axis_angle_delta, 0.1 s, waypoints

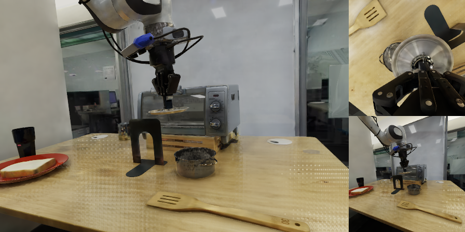R 617 -166 199, 0 -4 -100, 52 85 -4, 3. Camera 87 -471 245, 87 47 -13, 47 -88 -7

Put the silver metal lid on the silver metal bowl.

position: 1.9 -4.5 -1.0; rotation: 0.57 0.19 0.80 3.7; gripper: 0.0
